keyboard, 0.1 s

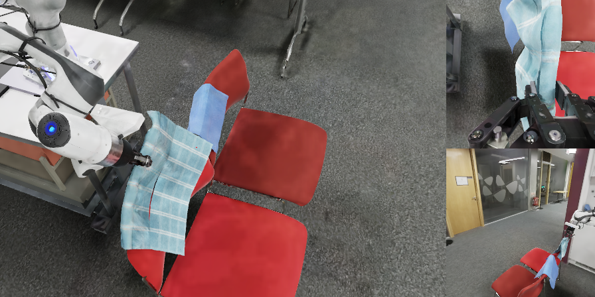R -220 825 571, 31 87 39, 92 -16 -36, 30. Camera 1705, 0 80 60, 100 0 0

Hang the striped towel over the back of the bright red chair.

> f3 w1 k1 x30
